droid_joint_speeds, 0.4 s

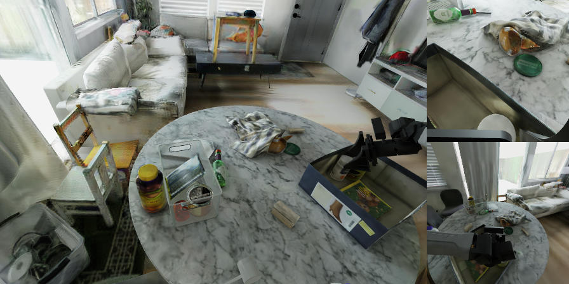R joints -51 134 118 -56 -55 -71, 407 -317 86, 75 38 -54, 48 -88 4, 60. Camera 295 453 604, 59 -51 -63, -61 -79 6

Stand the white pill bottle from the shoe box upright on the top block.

[0.00, 0.00, 0.00, -0.01, -0.01, -0.01, 0.18]
